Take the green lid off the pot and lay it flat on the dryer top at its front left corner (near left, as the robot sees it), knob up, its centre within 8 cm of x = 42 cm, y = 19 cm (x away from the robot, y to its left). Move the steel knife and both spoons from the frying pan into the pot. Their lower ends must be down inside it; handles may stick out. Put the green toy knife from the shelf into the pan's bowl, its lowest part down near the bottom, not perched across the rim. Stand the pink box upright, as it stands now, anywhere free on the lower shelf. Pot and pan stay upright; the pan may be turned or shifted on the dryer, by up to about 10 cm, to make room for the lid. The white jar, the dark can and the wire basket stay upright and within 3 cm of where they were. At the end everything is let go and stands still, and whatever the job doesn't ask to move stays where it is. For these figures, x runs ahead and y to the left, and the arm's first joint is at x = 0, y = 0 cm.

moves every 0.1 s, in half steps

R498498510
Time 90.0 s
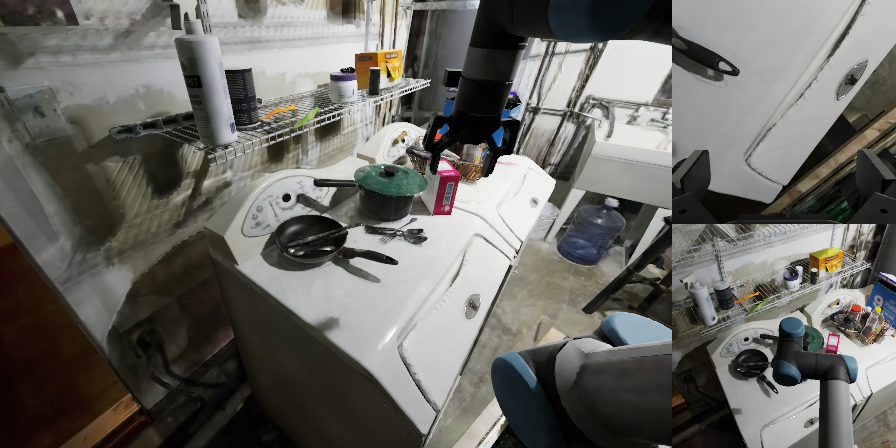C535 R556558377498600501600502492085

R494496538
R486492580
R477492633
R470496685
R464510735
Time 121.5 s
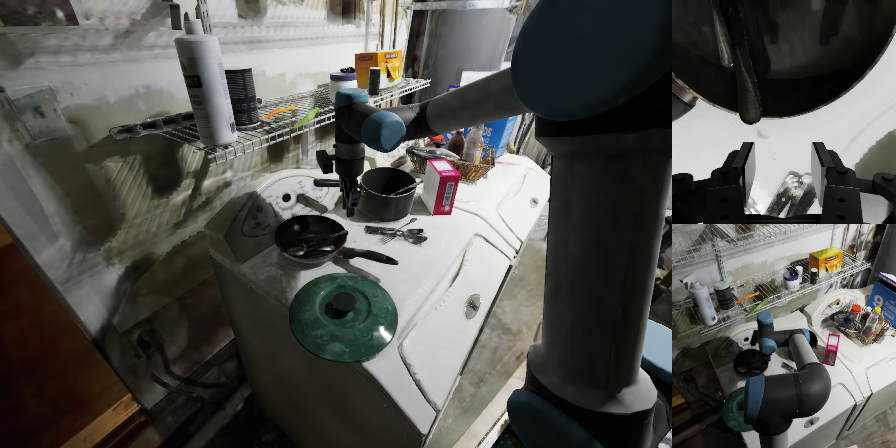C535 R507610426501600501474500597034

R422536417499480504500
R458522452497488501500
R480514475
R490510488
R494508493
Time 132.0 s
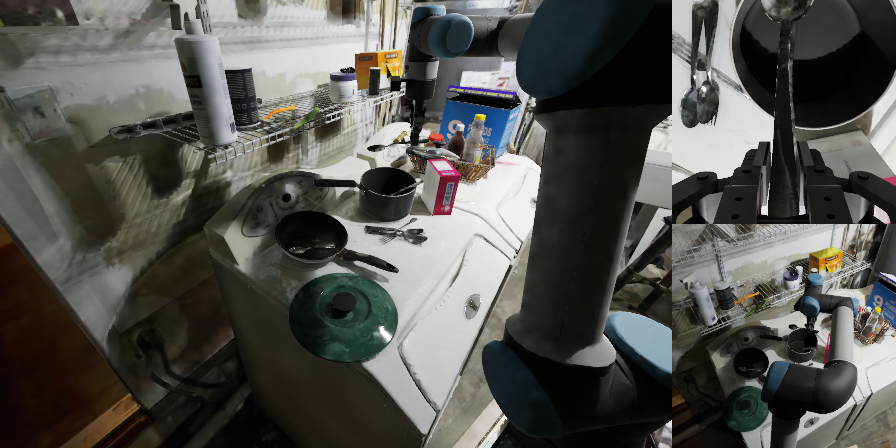C535 R556575463508600498514501599015

R489734573490500447490
R486744565493498444490
R486702548496498454490
R488648532498498465490
R490598520498498478490
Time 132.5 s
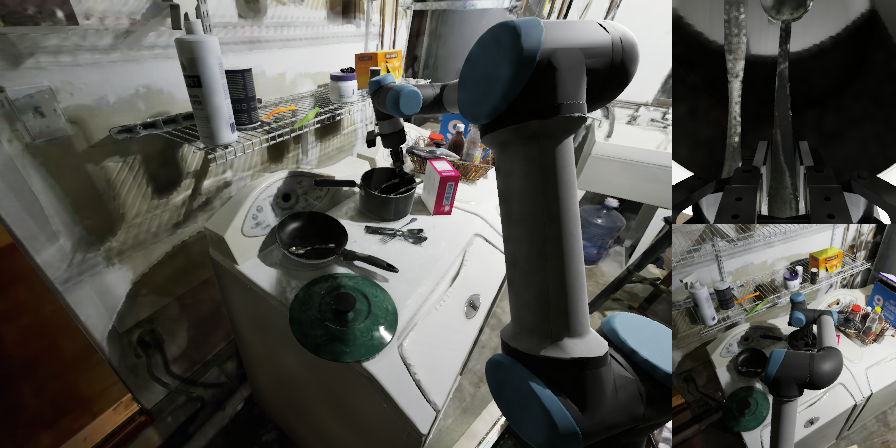C535 R555607473533594495514500599015

R494556511499498487490
R496530505498498493490
R497518501
R497512501
R497508501
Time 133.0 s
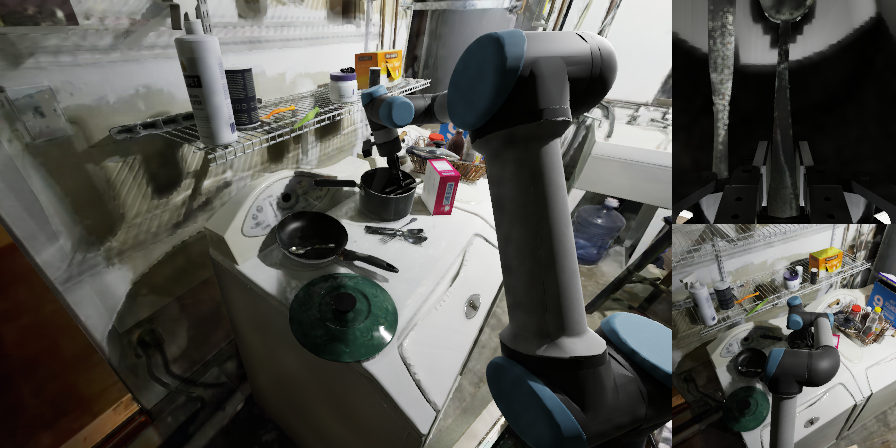C535 R554612473538593495513500599015

R498504499
hold
hold
hold
R500498500500502500514
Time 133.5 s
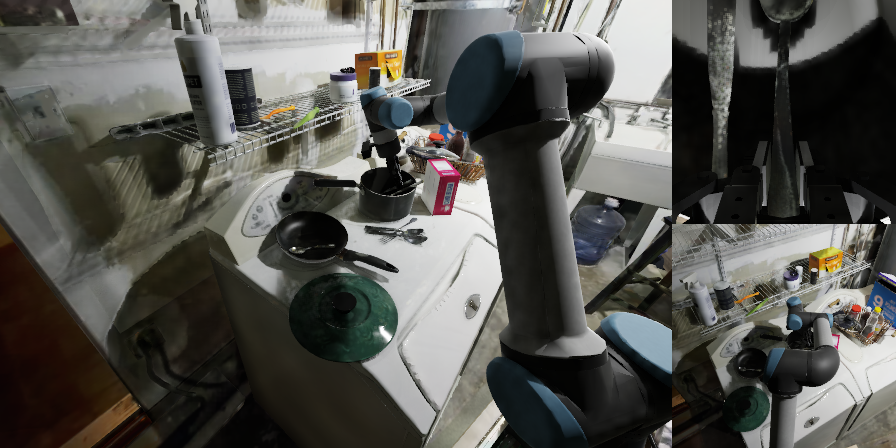C535 R554612473538592495513500599015

R500498500500502500513
R500498500500502500513
R500500500500500500513
R500500500500500500509
hold
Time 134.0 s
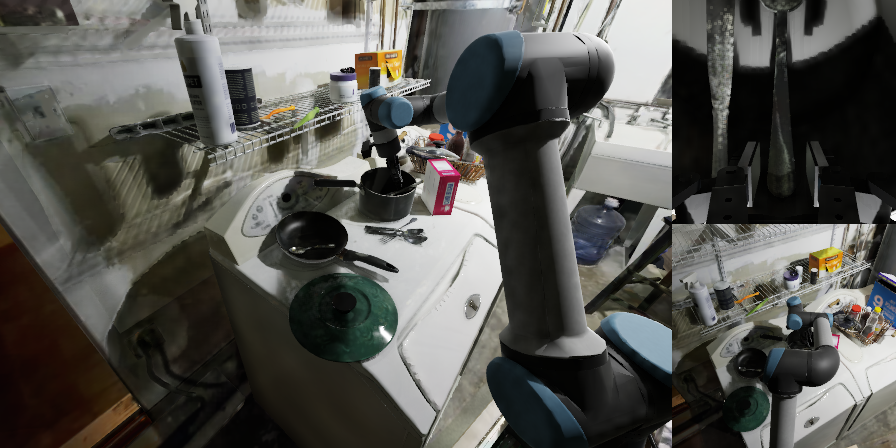C535 R554612473538592495514500599029

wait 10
R496480500500500511500
R485430501504502536500
R473376503508500559500
R471356504510500564500
R475378503509500550500
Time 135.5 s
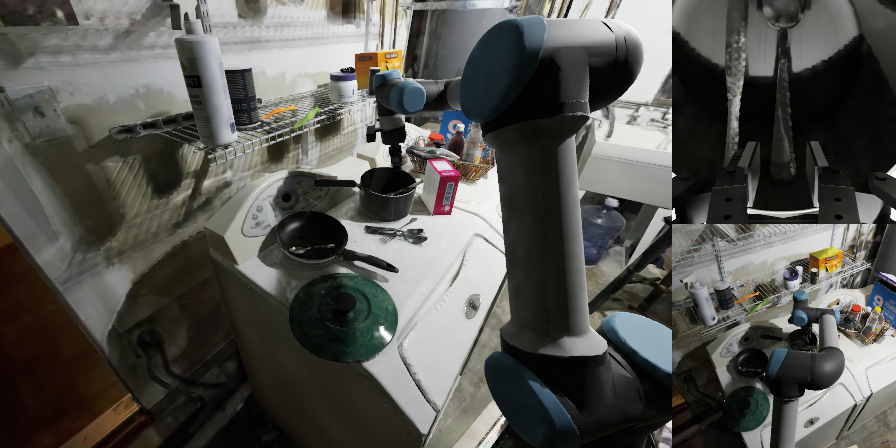C535 R551602474520598496514501599029

R484414502506500534500
R493446502504500519500
R497468501503500510500
R500480500
R502486501
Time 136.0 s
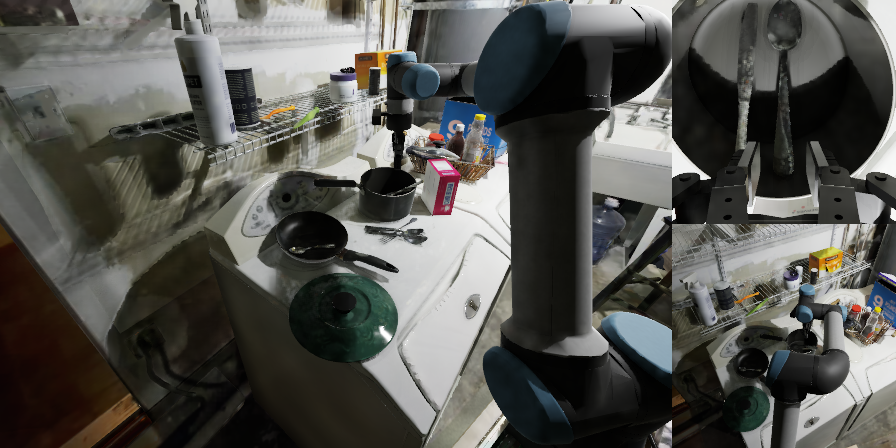C535 R549594474509600498514501599029

R502490501
R502494501
hold
hold
hold
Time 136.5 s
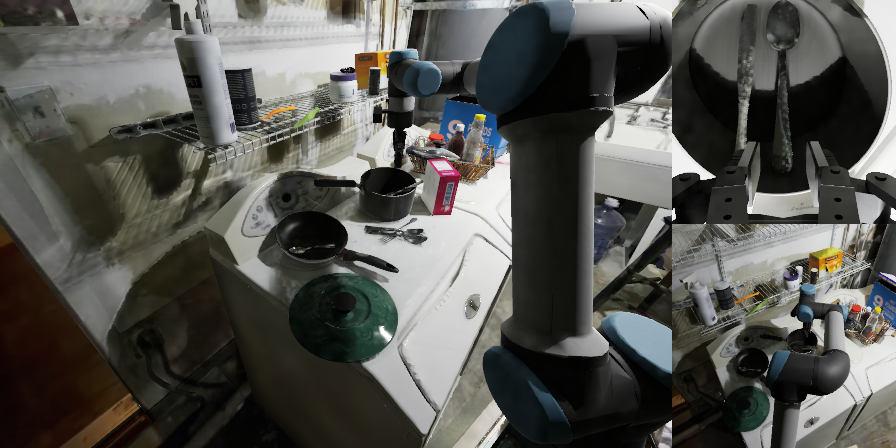C535 R550593474508600499514500599029

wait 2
R464508482502494501500
R373524428504480506500
R262546343510460514500
R278542351508462514500
R325534376506470511500
R285544311507460515500
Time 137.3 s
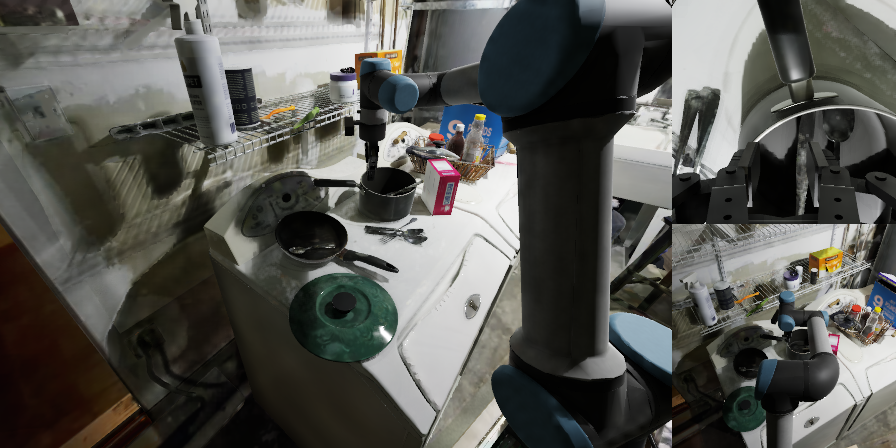C535 R524598458503600503499497600029

R336534347506468513500
R285548266506454517500
R335538311505464515500
R324544266504458517500
R373534321504468512500
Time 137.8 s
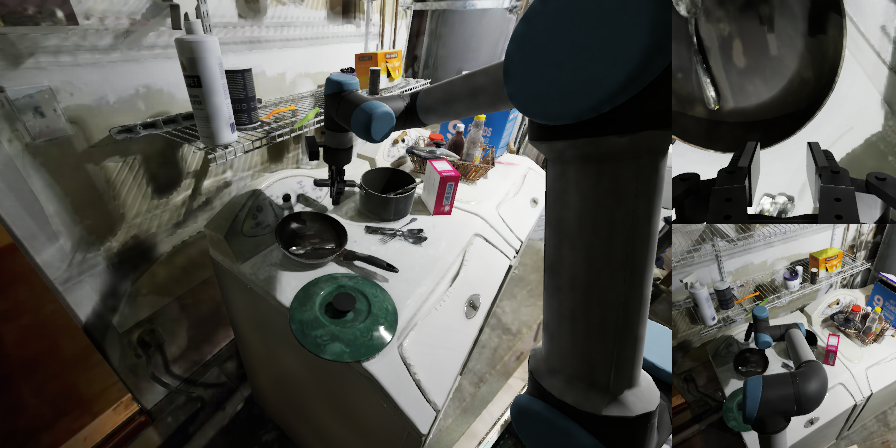C535 R497603430495600506479493598029

R394530335502472511500
R432522386501480509500
R458514424500488506500
R478510457499492504500
R488506476
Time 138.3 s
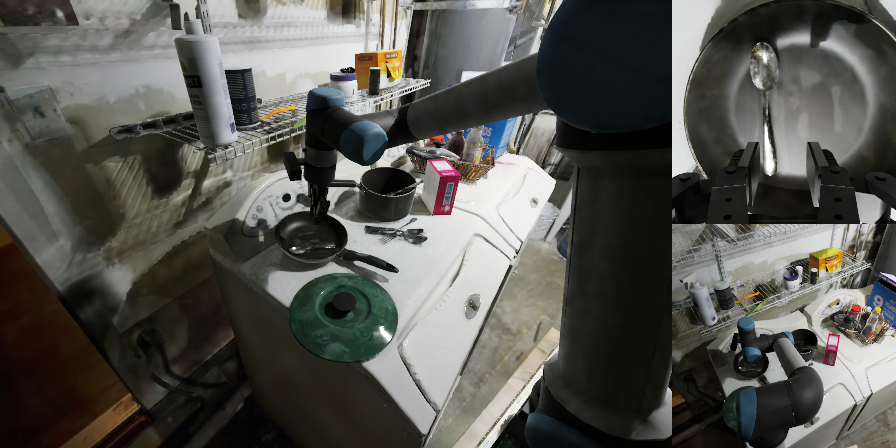C535 R487606414490599506470491595029

R494504487
R497504492
R498502493
R500502496
hold
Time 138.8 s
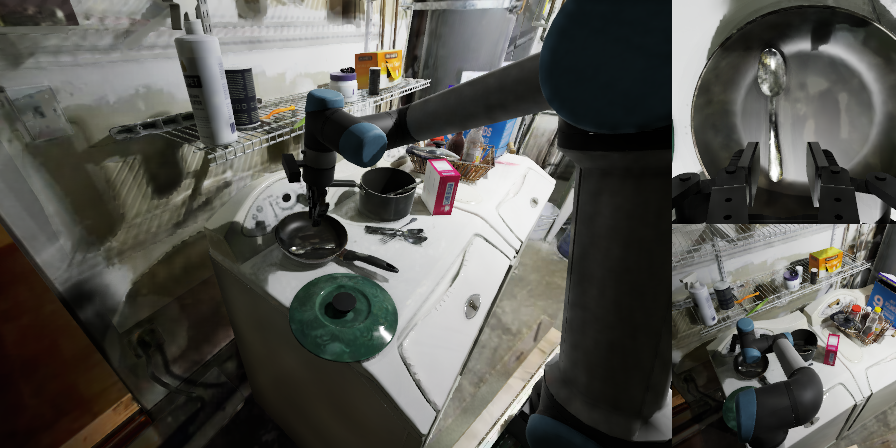C535 R486607412490599505469492595029

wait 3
R500528504
R500592506503498499500
R503652503
R504668500501496498500
R505638498
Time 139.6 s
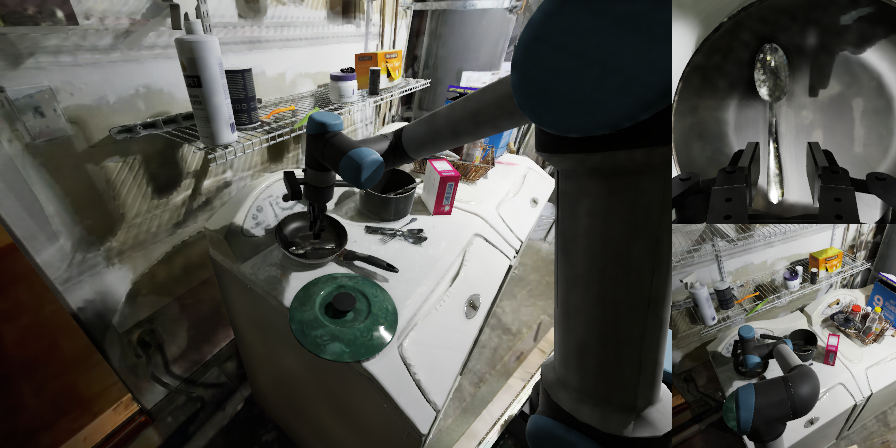C535 R486620413490599506468491594029

R506594496
R505556498
R503530497
R503518499
R503512499
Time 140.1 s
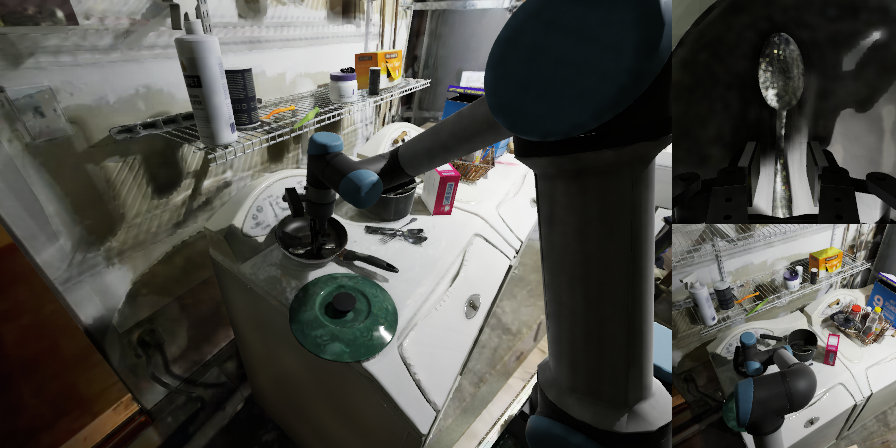C535 R486628412490599506467491594029

R502508501
R502506501
hold
hold
hold
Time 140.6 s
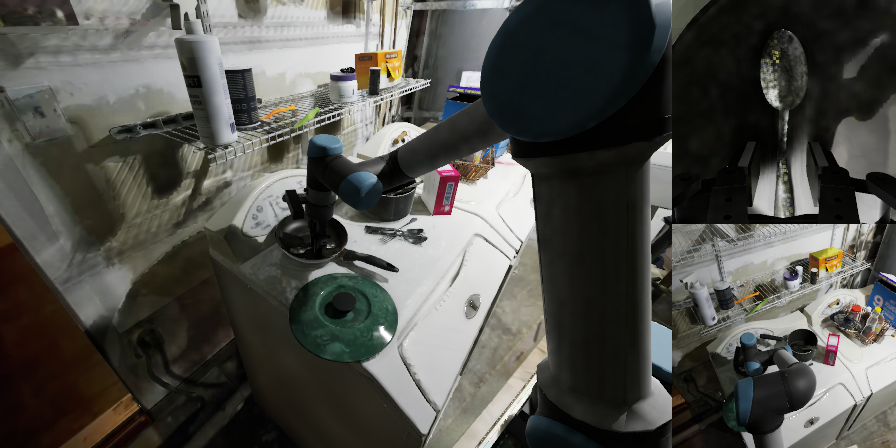C535 R487630412490599506467491594029

hold
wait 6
R500496500500500500471
R500496500500500500471
R500496500500500500471
hold
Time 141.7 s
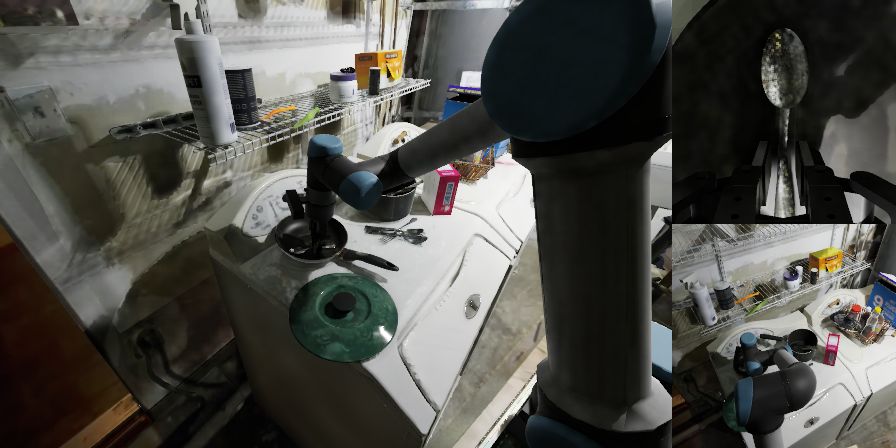C535 R487629412490599506467492594012

R497498501502500501484
R497498501502500501492
R497498501502500501492
R498500499500500500492
hold
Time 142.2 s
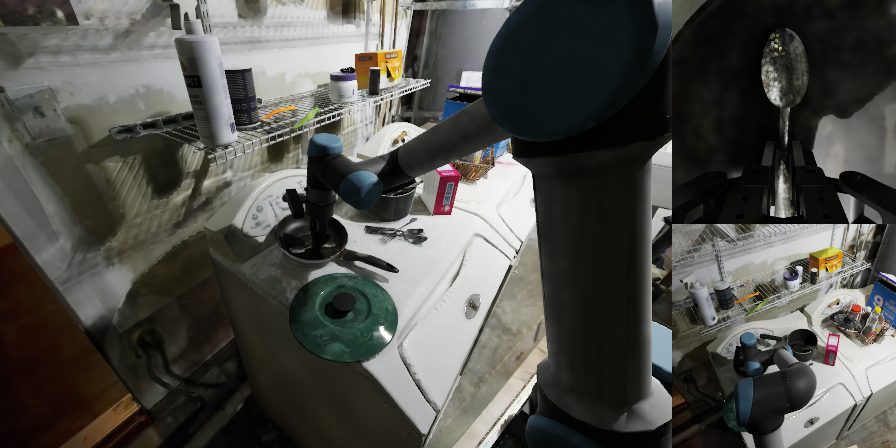C535 R487629412490599506467491594008

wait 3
R500490500499500497492
R500478500498500495492
R502466501494500493492
R502456501495500492492
R502460501495500492492
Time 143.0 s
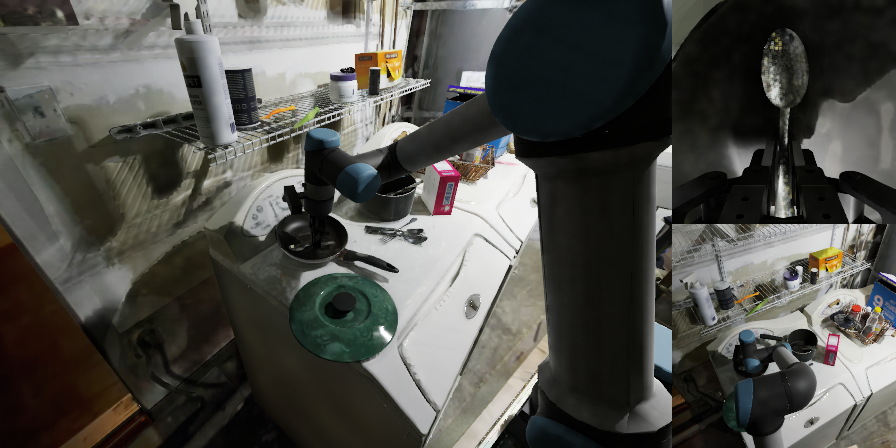C535 R487626412493600504467494594008

R502458501495500492492
R502456501495500492492
R502454501495500490492
R500450500494500489492
R500458500495500492492
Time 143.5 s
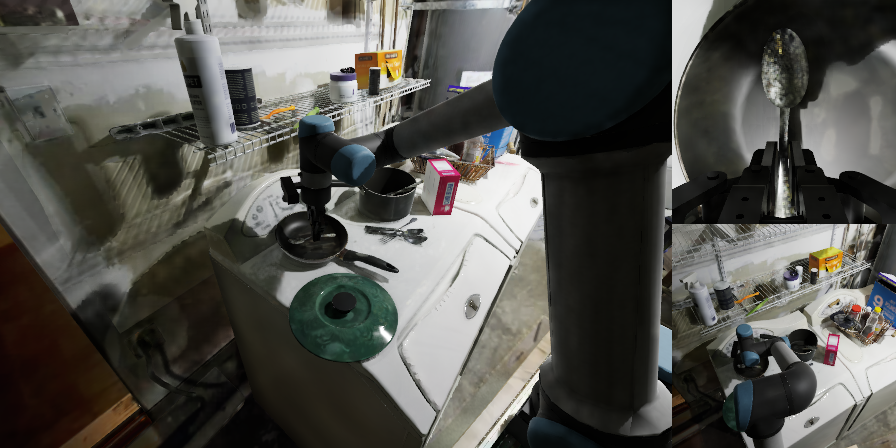C535 R487620412498600501467498594008

R500468500496500494492
R500480500
R502488501
R502492501
R502496501
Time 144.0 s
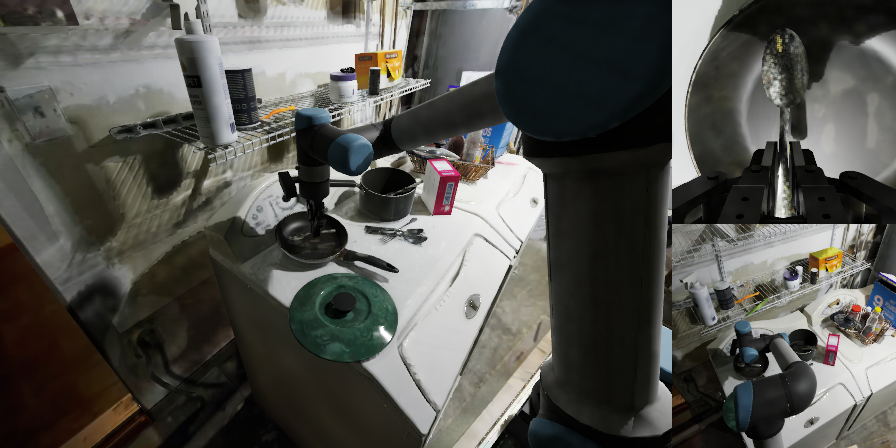C535 R487617412500600499467500594008

hold
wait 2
R519490529501506496492
R572464598502522488492
R651426682505542476492
R644432668504540478492
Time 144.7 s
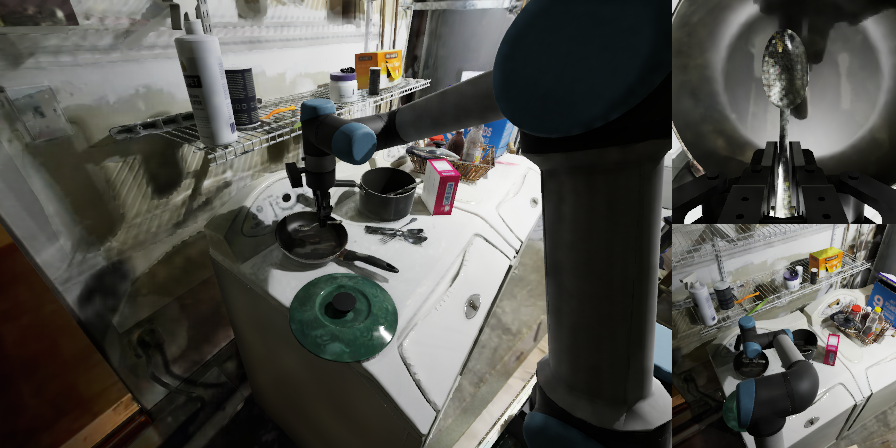C535 R494612422504600501474500597008

R716402715503556469492
R672426660503542475492
R729404679501554470492
R679428632500540477492
R710416634499544474492
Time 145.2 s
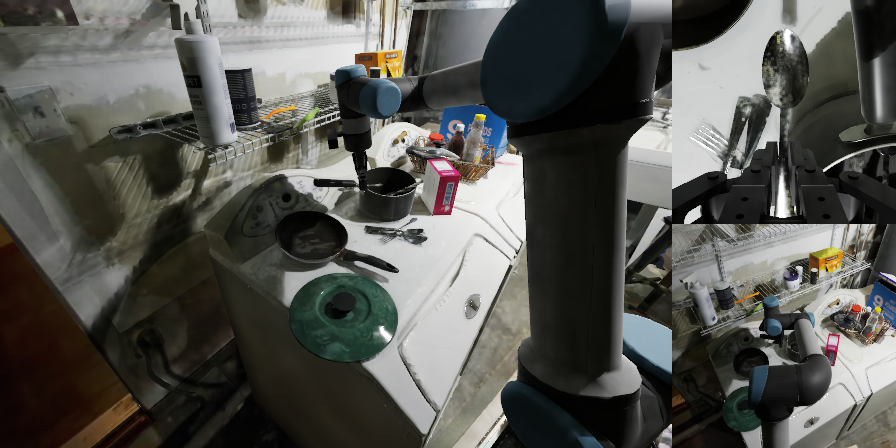C535 R523598448518598500499500600008

R688426608500538478492
R644446578499530485492
R597468550500520489492
R554486527498512493492
R527498514499506497492
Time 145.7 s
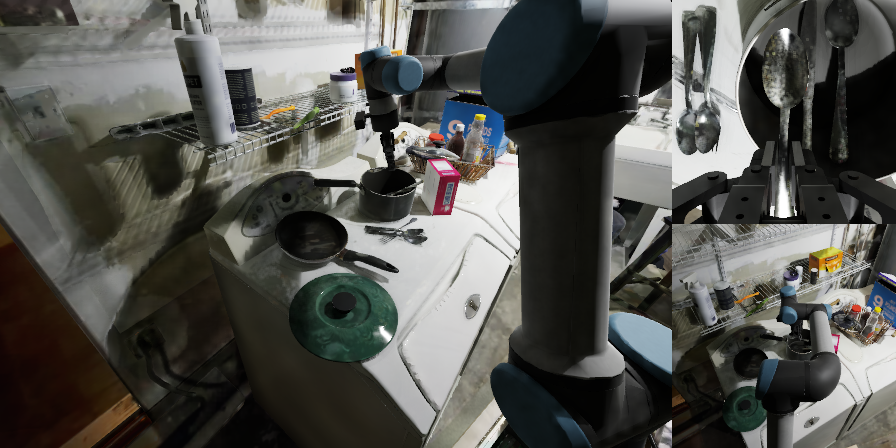C535 R542589459525597497513499599008

R512504507
R505506504
R502508501
R500506500
R498506499
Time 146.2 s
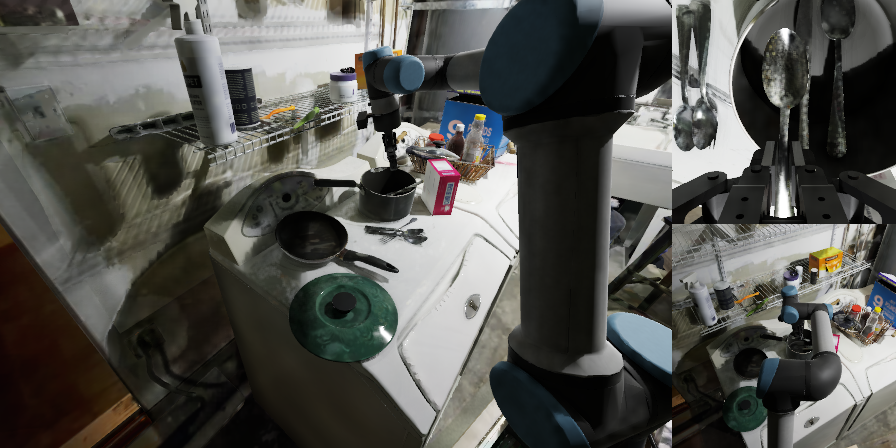C535 R544590460526597497514500599008

hold
hold
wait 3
R497534520501500492492
R491612563505500476492
R484688599511502459492
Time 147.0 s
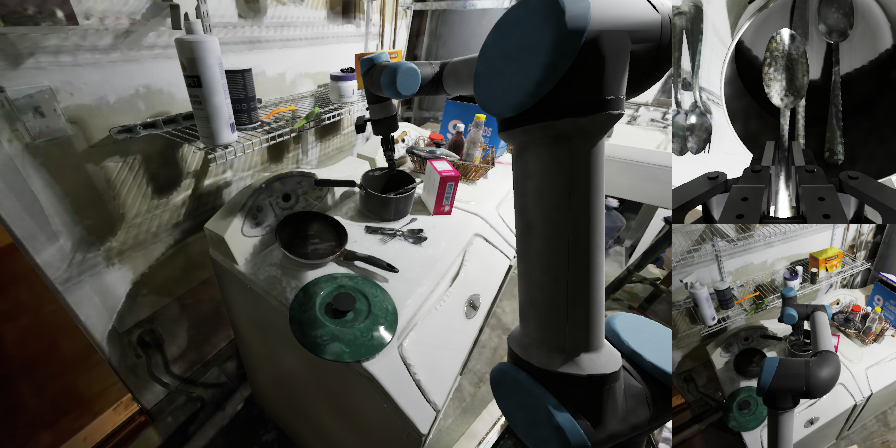C535 R543595463529596497514499599008

R482708604513502456492
R484668582512500464492
R488612553509500476492
R493562529505500487492
R496528516502500494492
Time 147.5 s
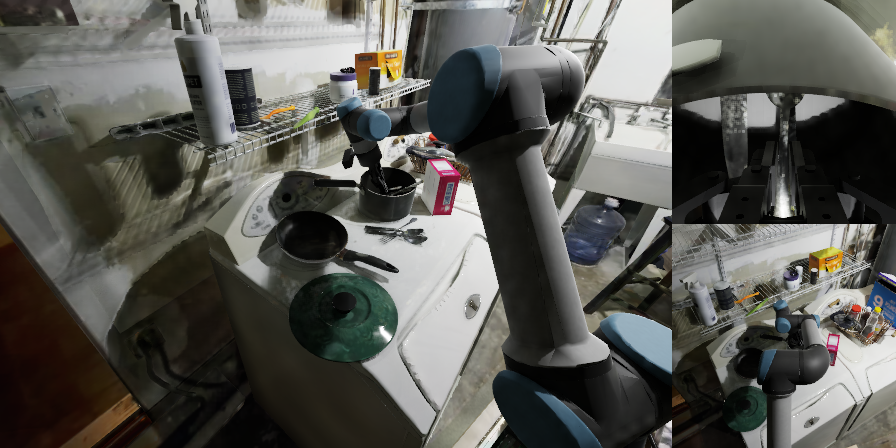C535 R541618473544590501514492599008

R497512507
R498502506
hold
hold
hold
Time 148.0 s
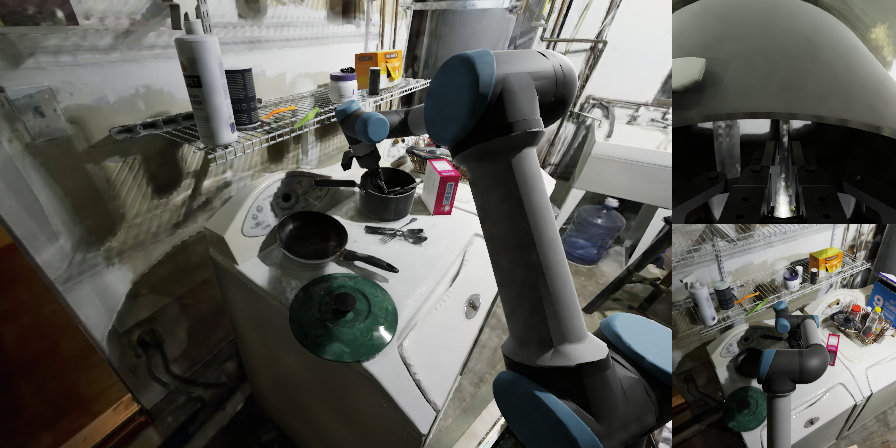C535 R541619474545589501514492599008

hold
hold
hold
R501500498500500500521
R501500498500500500521
R501500498500500500521
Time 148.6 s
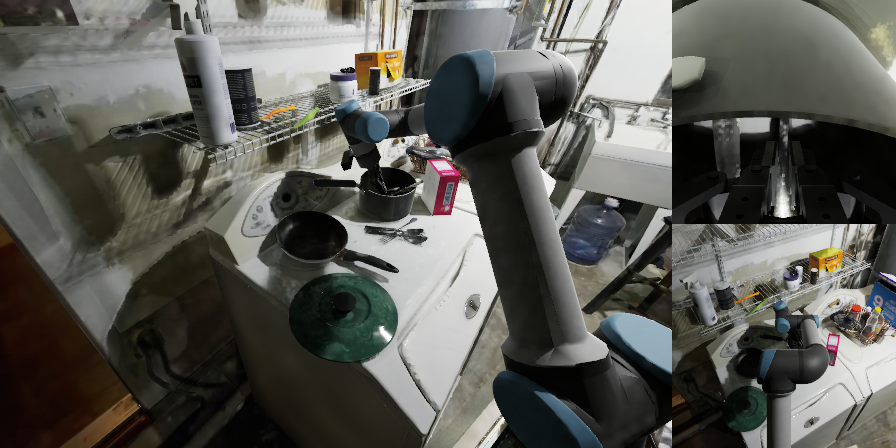C535 R541619474545589501514492599012

R501500498500500500521
R501500498500500500513
hold
hold
hold
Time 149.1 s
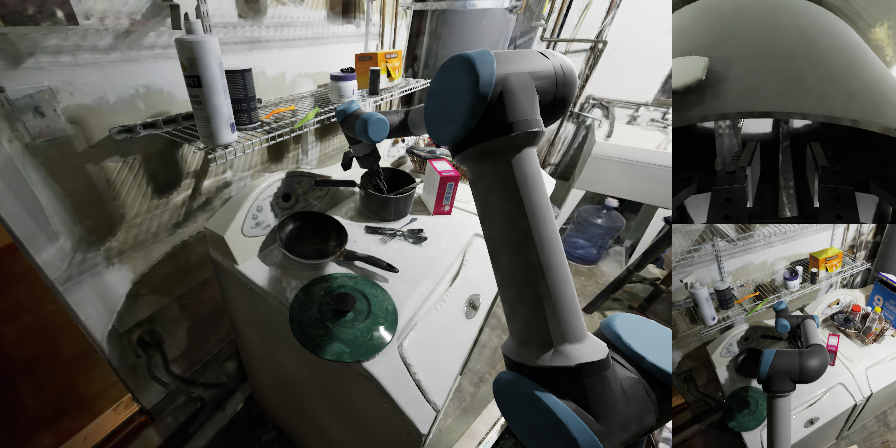C535 R541619474545589501514492599029

hold
hold
hold
hold
hold
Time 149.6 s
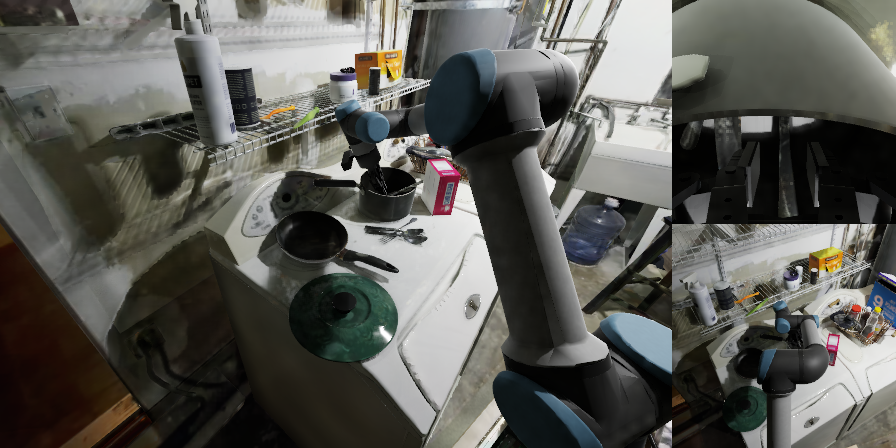C535 R541619474545589501514492599029

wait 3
R489466502500494504500
R464384499498482516500
R434274488498466529500
R439290487498468527500
R426220465497456535500
R444284466498466527500
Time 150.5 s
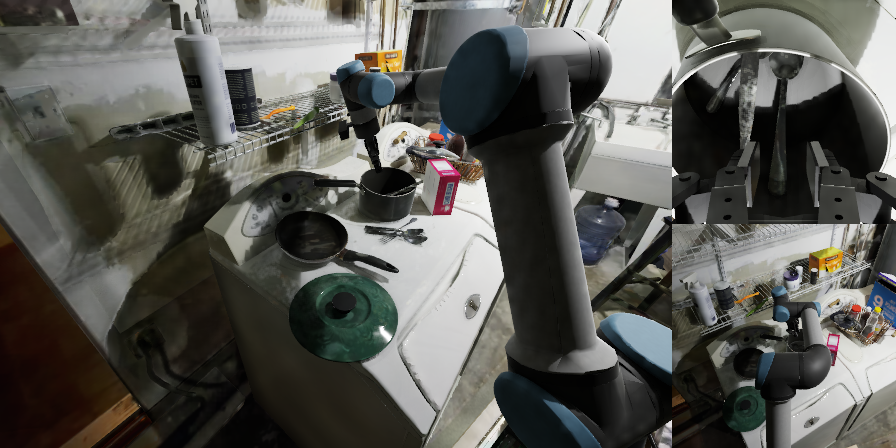C535 R533593473533594506500494600029

R443254448499460530500
R452282445501464526500
R464334454501472520500
R476388467501482513500
R486438482502490507500
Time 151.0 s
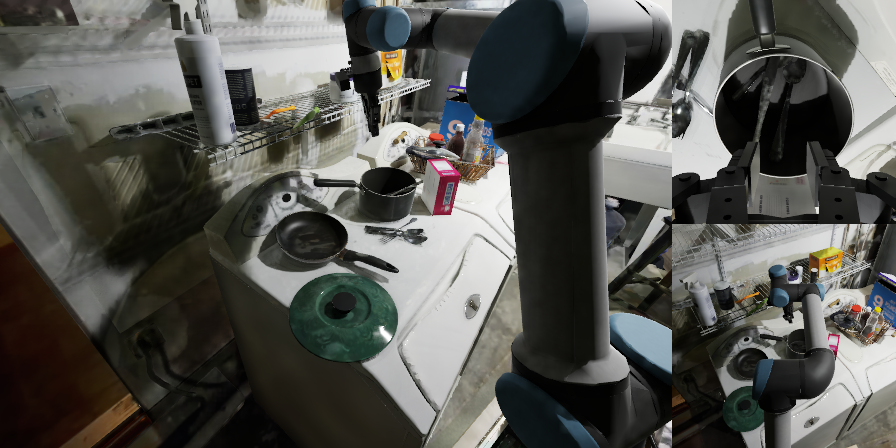C535 R527564466520597510485493599029

R493468491500494504500
R497484497
R499492497
R498496499
hold
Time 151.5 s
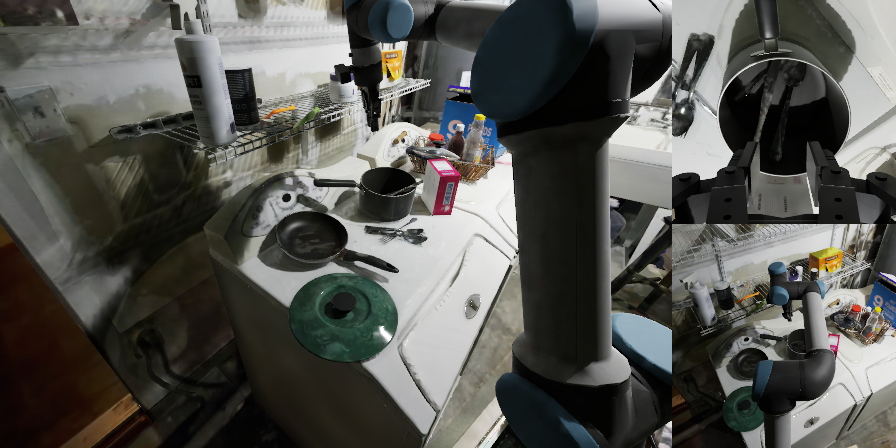C535 R526561465519598511483493598029

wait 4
R497502501500498500500
R488498504501490498500
R471492508503476499500
R450486513505460498500
R429480518506442496500
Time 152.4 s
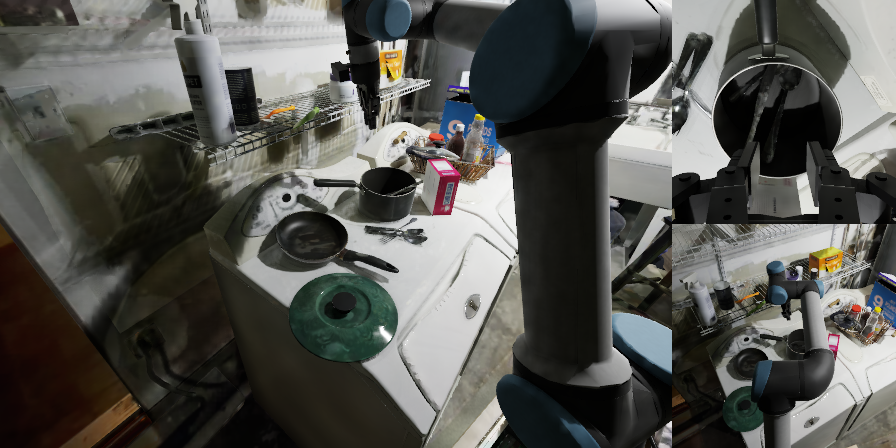C535 R523560466518598513475492596029

R410474522508428495500
R395468522509416493500
R383464522512408490500
R373460518513402488500
R368458514514400486500
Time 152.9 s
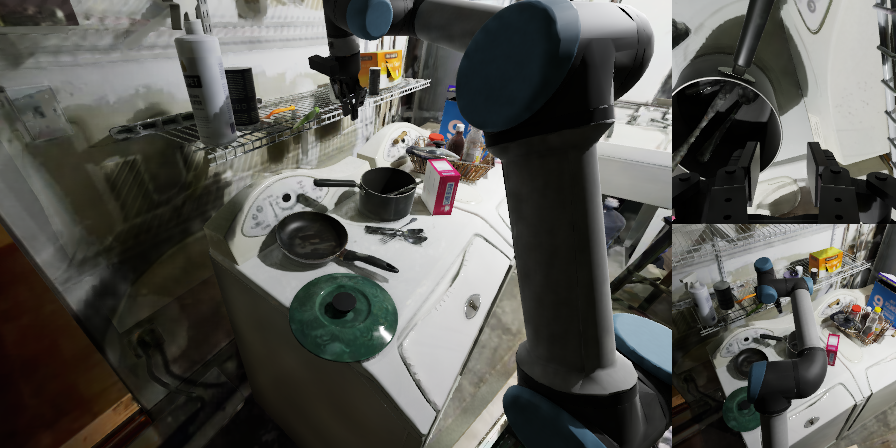C535 R508554469513596525437488576029

R368456510515402484500
R373458507515406482500
R382462502515414482500
R395466501515424484500
R413472499512438485500
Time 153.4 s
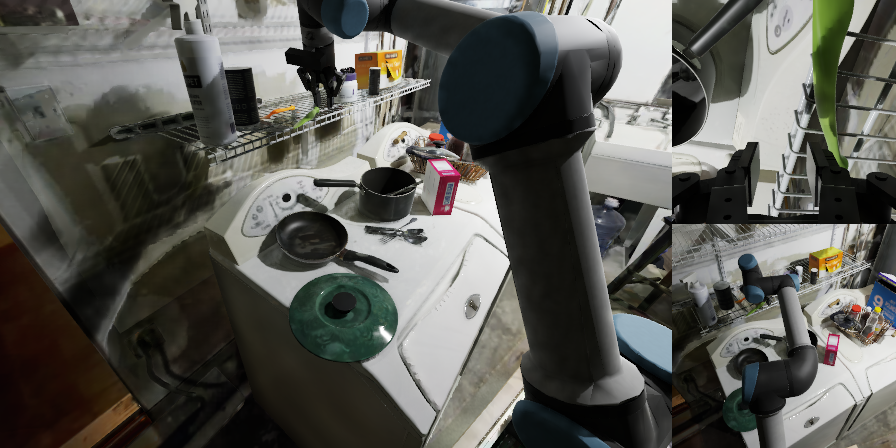C535 R490547470506593537408490538029

R434482498509454488500
R458490499507470494500
R474498501504484495500
R487502501501492498500
R491504501
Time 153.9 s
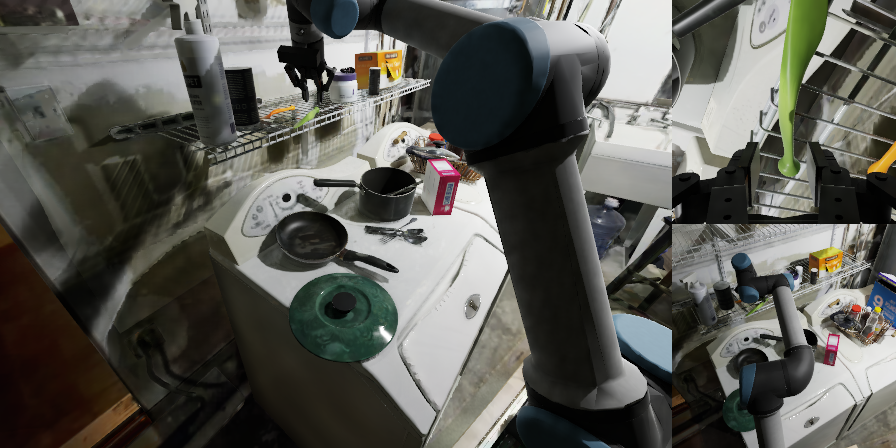C535 R484544469503591541403493523029

R495506502
R496506500
R497508501
R498506499
R498504499
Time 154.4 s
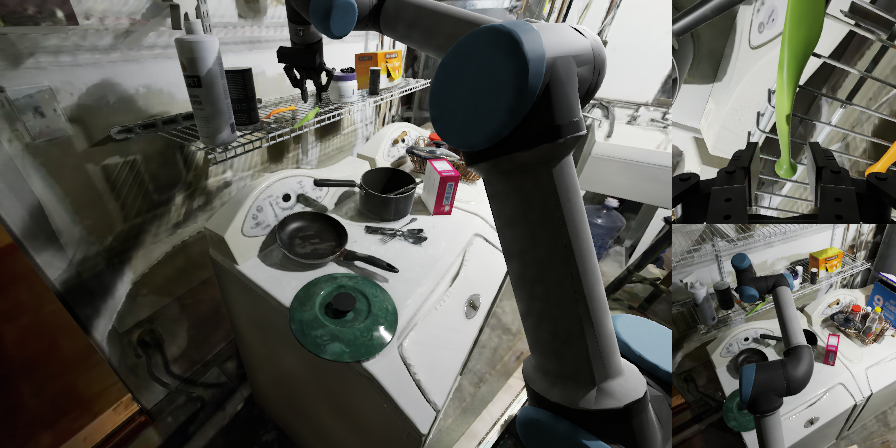C535 R483545470503591541403493523029

hold
hold
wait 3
R500516500502502501500
R496548499502508501500
R494566498502510501500
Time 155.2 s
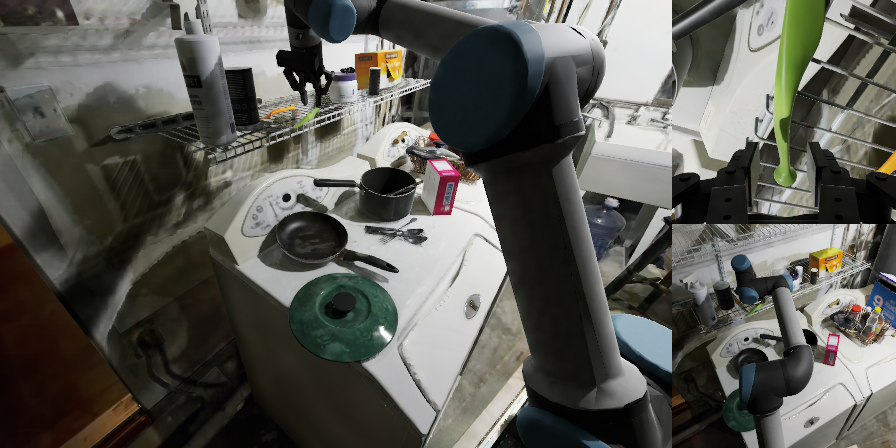C535 R483548470503591540403493523029

R497556497502510501500
R497538497500508500500
R499518497
R501506498
hold
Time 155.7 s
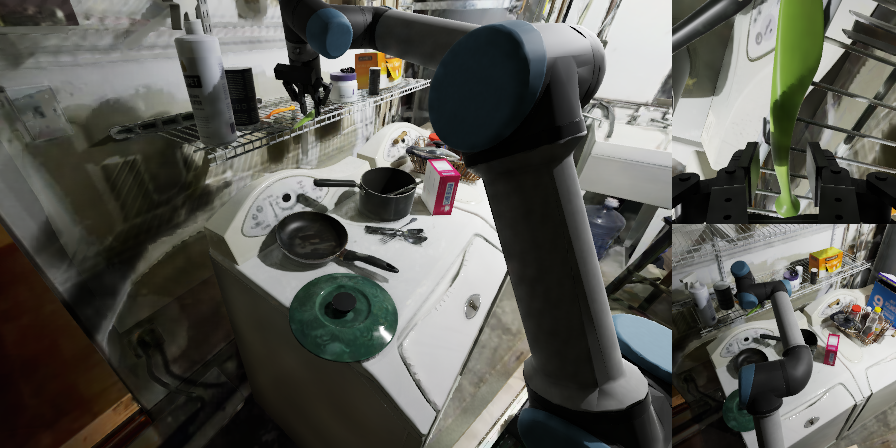C535 R482554469505591540404493527029

hold
hold
R502502501501500498471
R500500500501500498471
R500500500500500500471
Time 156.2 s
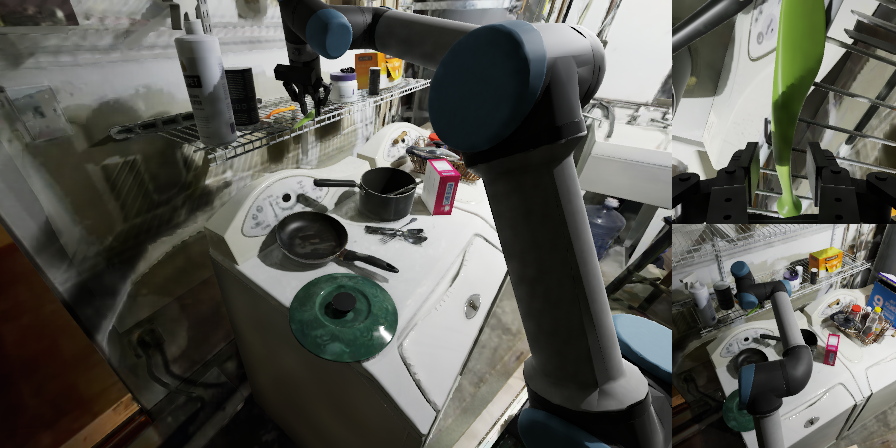C535 R482554469505591541404493527023

hold
R500500500500500500483
R500500500500500500487
R500500500500500500487
R500500500500500500487
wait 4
R500488500
R503476499
R503464499
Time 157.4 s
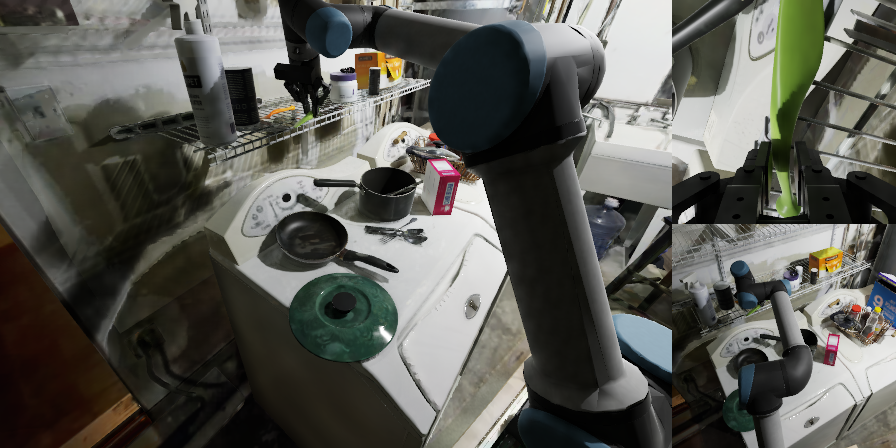C535 R482553469505591540404494527013

R503460499
R502468501
R502478501
R501486503
R501492503
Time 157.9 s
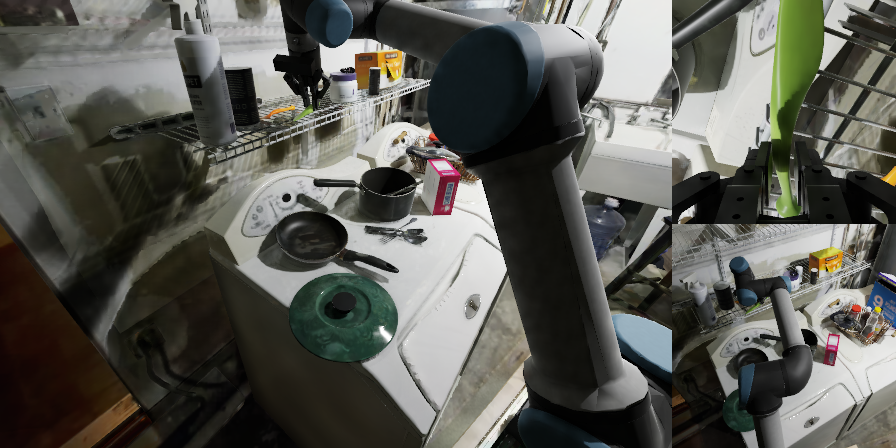C535 R483549469505591540404494527013

R501494503
R501496503
hold
hold
R499496480
R500494427499504502490
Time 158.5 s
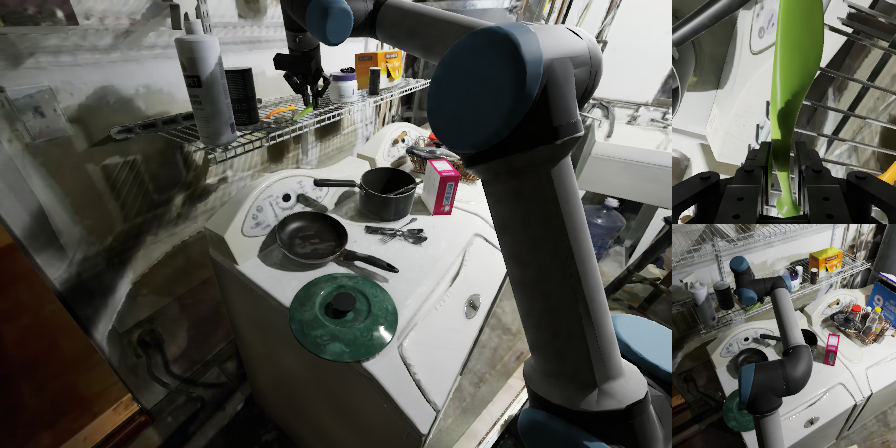C535 R483548469505591540404494527013

R502490360497508501490
R510488299497510503490
R519492270497512503490
R524496291497510501490
R522498348499508502490
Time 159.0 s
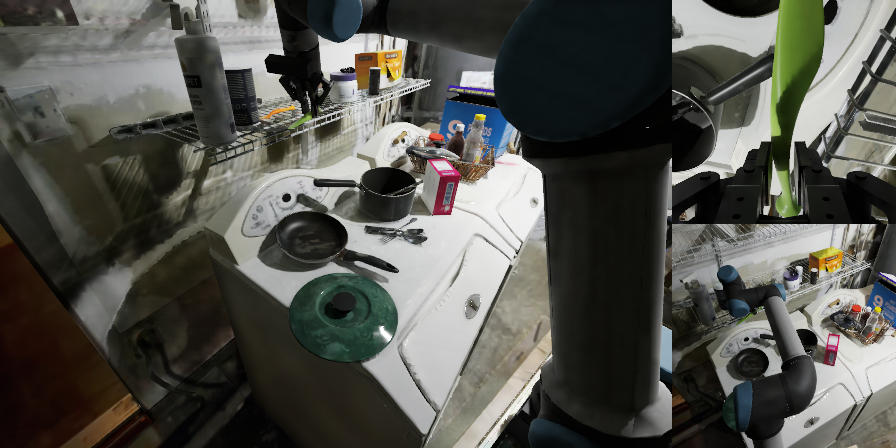C535 R484548443506592538406493532013

R515500403
R510498446
R506498472
R503496486
R501496492
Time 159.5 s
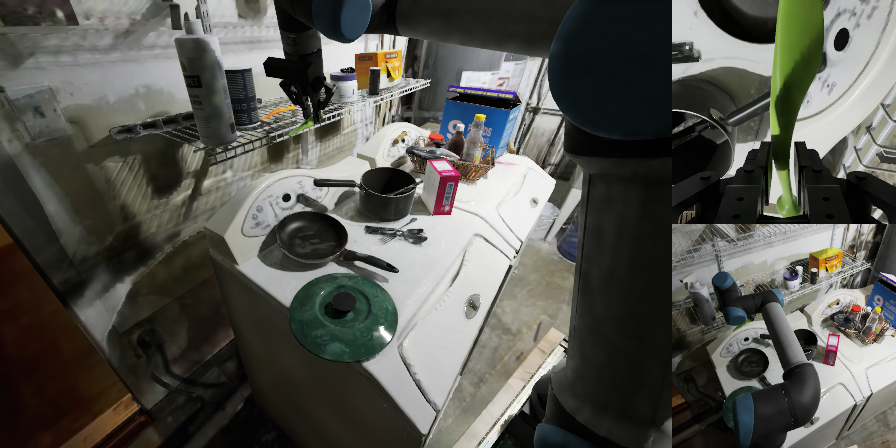C535 R486548434507592538406493534013

R500496494
R500496496
hold
hold
hold
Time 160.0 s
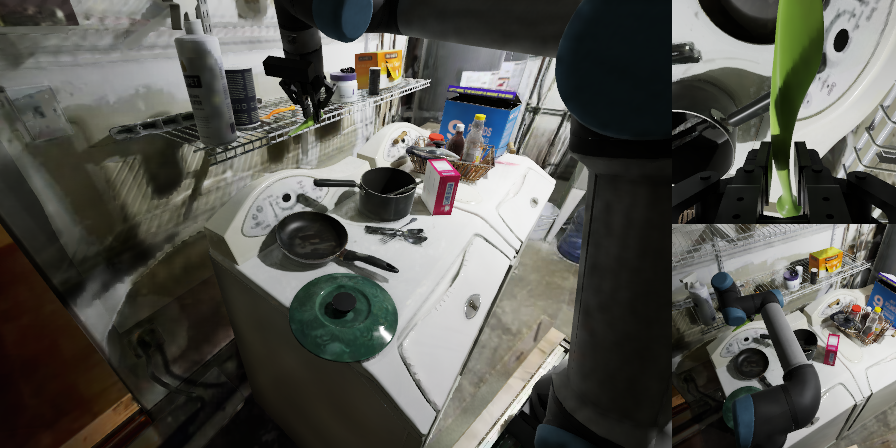C535 R486547433507592539406493534013

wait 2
R497522503500502500490
R487580506497508501490
R479664505494516504490
R474754494490526505490
R479726492492522503490
R488776474490528505490
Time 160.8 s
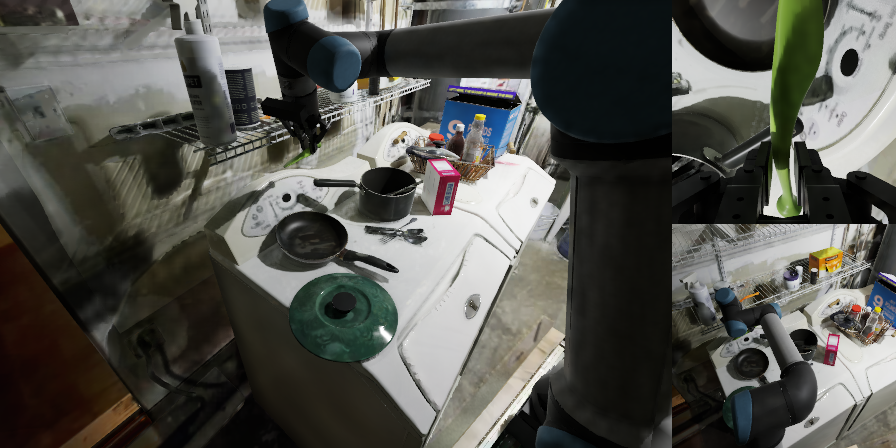C535 R483570433508593536410492542013

R495710474492520503490
R506748455490524503490
R520766437490528503490
R519718445492522503490
R526710437492522503490
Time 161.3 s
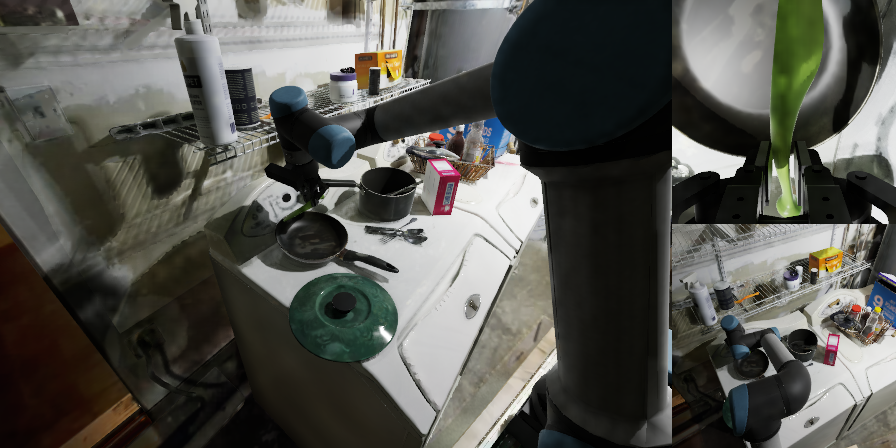C535 R484605427510595531416492553013

R526664443493518502490
R520618458496512500490
R513576471496508500490
R509546482
R504526491
